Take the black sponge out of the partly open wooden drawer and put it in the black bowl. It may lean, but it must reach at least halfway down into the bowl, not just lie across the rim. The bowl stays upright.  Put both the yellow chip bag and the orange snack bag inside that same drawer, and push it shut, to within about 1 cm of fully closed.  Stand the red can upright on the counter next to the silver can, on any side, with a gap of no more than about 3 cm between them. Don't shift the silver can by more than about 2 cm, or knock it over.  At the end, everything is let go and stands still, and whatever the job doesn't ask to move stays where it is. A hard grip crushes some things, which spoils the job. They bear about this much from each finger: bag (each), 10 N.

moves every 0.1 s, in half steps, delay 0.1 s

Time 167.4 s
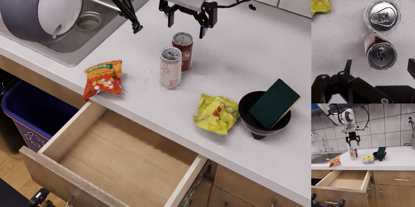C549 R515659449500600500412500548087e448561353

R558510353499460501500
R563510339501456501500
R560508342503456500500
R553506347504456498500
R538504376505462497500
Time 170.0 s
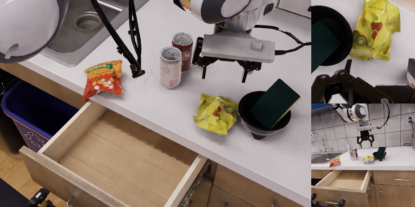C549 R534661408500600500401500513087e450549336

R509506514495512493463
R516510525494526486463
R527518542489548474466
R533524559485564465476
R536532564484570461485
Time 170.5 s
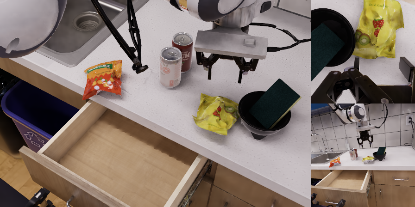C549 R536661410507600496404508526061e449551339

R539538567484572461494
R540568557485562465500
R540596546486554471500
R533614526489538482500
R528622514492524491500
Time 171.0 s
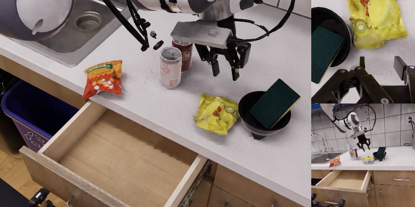C549 R539671420524595482423530556051e448560352

R518592497497514495500
R509562484498508496500
R492528466500506497500
R474508451
R453500426
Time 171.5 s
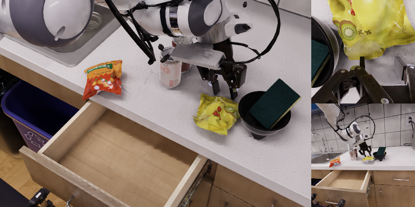C549 R541686419526594477428534560051e450568358

R435492408
R426490400
R422492401500506503500
R437492426
R452492452
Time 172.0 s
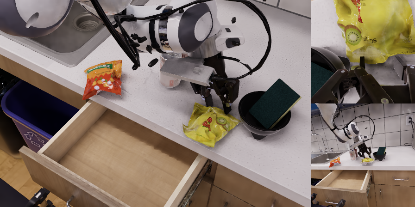C549 R534687407527593477428535560051e446560353

R467492471
R478494483
R484494488
R487496488
R490496491
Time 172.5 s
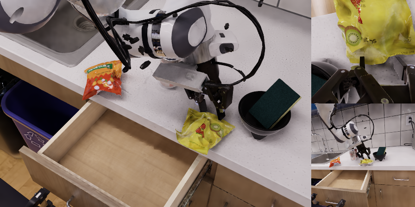C549 R531686403526594477429535561051e444557351

R491496495
R494496498
hold
hold
hold
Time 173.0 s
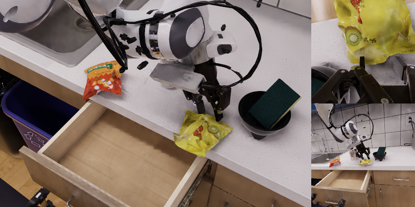C549 R529686402525594477429534562051e444555350

R502502504
R502502504
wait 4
R504502501
R506472502500500500537
R507444504500500500537
R503400503498498496534
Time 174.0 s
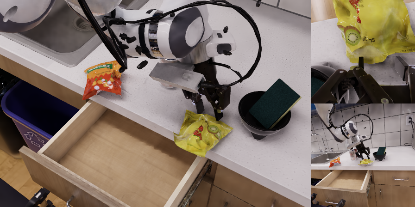C549 R529685402526594477429534562058e443554349

R496364496495496493525
R465364477486490477516
R434378457476484460508
R394420438467478444500
R368458426464472436500
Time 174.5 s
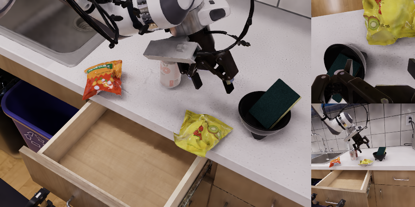C549 R529664402542587474432549554087e436546342

R362494420460470430500
R368514420462468426500
R388528427463470427500
R404536439466472430500
R429540453468476437500
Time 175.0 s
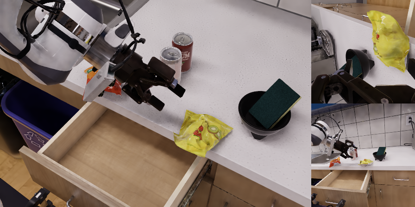C549 R505664391581550470456586525087e422542339

R452546463471478442500
R495560472473482449500
R528572474476484455500
R564566476481490464500
R587556483487494472500
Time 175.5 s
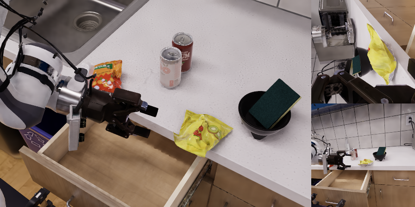C549 R497675384596519478482598507087e413552354

R598534488492498482500
R604518488495502488500
R600508487495504493500
R591508487
R565506490
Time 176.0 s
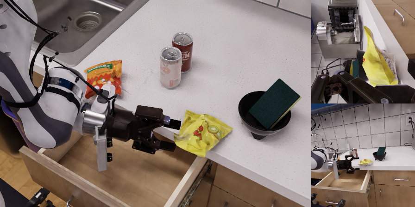C549 R512680381598509480491600502087e416562364

R539506495
R520504499
R511504502
R510504501
R510502501
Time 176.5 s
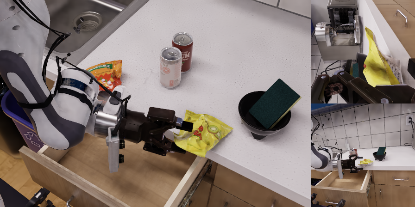C549 R518681380597509480491600502087e419564365

R508502499
R504500498
hold
hold
R497498500
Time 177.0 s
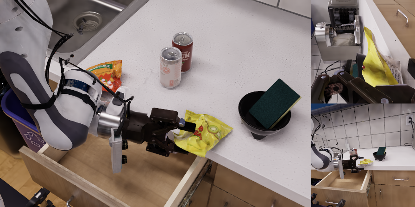C549 R519681380597509479492600502087e419565366

R497498500
hold
hold
hold
R498498496
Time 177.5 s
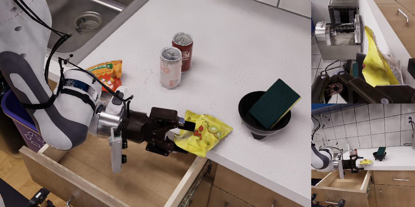C549 R519681381598508480492600501087e418565366

hold
R497498497501502501466
R497500497501502501466
R499498499501500501469
R499498499500500500478
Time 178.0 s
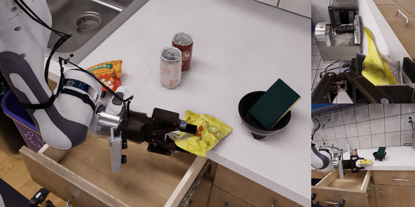C549 R519681380597509479491600501070e418565366

R500498500500500500487
hold
hold
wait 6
R497476497
R494454498
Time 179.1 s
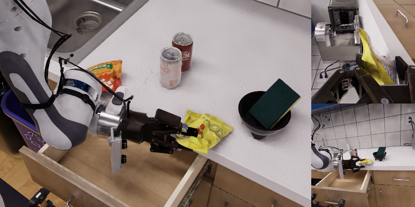C549 R519681380597509479491600501053e418564366

R472446483504502501500
R448444468506504502500
R411458450519516512500
R383472439532528521500
R372486443544538529500
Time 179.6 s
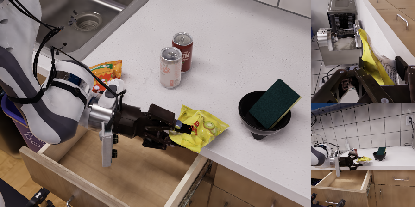C549 R513676377596514475488599507053e417557359

R372496448552542532500
R397502457549538530500
R418502462541532523500
R451502470528520514500
R473502476517512507500
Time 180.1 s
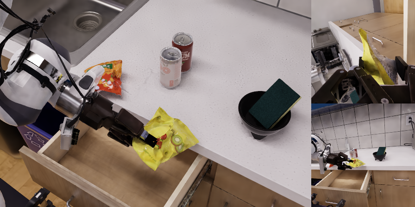C549 R493675371583538460475590535053e417545345

R486504482510506501500
R494504486506504500500
R496506489504504498500
R497504492
R498504493
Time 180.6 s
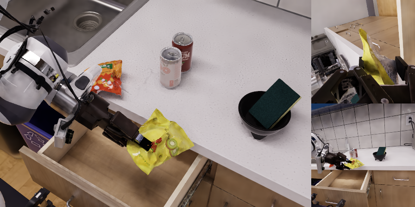C549 R491675369581542460474588540053e417543341

R498502496
hold
hold
hold
hold
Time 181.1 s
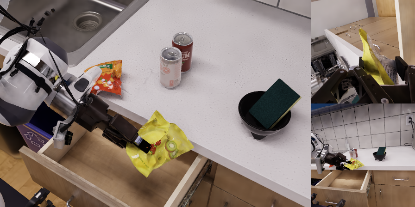C549 R490676368581542459475588541053e418543341

R496522502506504502500
R495548503512510508500
R488594508521518513500
R486630509527524518500
R487654515528528520500
R490666520529530518500
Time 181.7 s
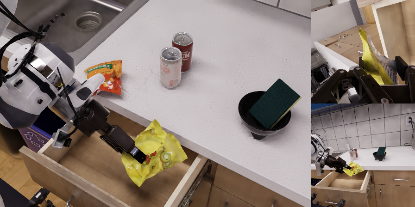C549 R487687368573554458472579554053e419545345

R503650518521522513500
R511632515512514505500
R516610509504508501500
R517596507
R515568508
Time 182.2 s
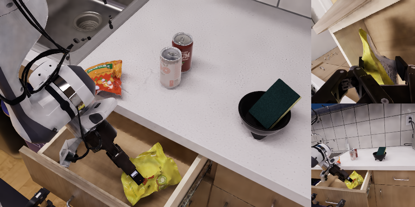C549 R485709369563565457474569567053e423556358

R515546508
R513528509
R512518508
R512516508
R509514505
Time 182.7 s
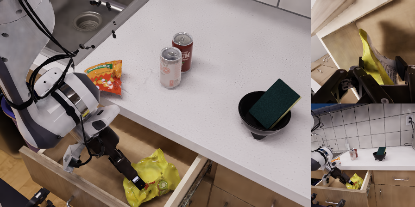C549 R486714370563565457474569567053e424561363

R509512502
R506508500
R503502500
hold
R501496501
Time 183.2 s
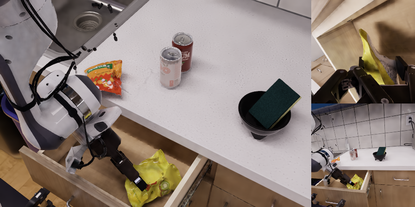C549 R487716370563564456474570567053e424564365

R501496501
R500496500
R501496499
R501496499
R501496499
R501496499
R500496500
R500496500
R499496499
R499496499
R499496499500500500534
R499496499500500500534
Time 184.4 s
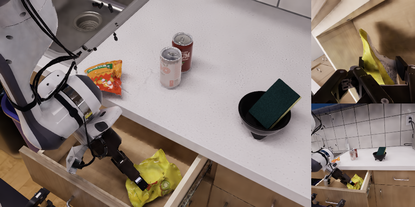C549 R487716370563564457474570567054e424564365

R499496499500500500532
R499496499500500500523
R497498497500500500514
R497498497500500500506
hold
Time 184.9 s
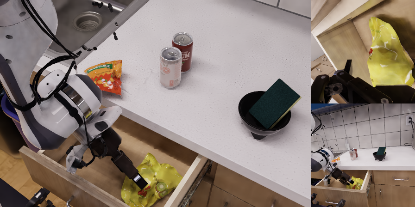C549 R487716370563564457474570567087e424563364

hold
hold
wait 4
R481492512
R463482526
R446446537
